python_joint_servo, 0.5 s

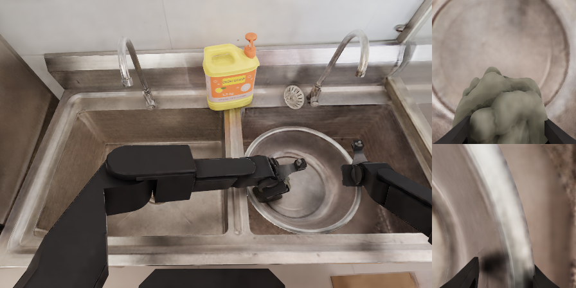R joints -57 62 93 -80 -85 -26 37, 448 -480 96, 33 -18 -93, -6 -98 17, 34. L joints 67 8 -105 65 73 3 -42, 413 -225 133, 13 -47 -88, -97 -24 -1, 51. Camera 154 -41 836, 50 1 -87, -1 -100 -2
right.servo_j([-0.995, 1.080, 1.619, -1.388, -1.479, -0.452, 0.650])
right.gripper.move(0.034)
left.servo_j([1.172, 0.145, -1.829, 1.127, 1.280, 0.045, -0.733])
left.gripper.move(0.051)

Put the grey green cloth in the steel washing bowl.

right.servo_j([-0.993, 1.079, 1.616, -1.395, -1.483, -0.442, 0.641])
right.gripper.move(0.029)
left.servo_j([1.140, 0.147, -1.818, 1.088, 1.251, -0.002, -0.709])
left.gripper.move(0.045)
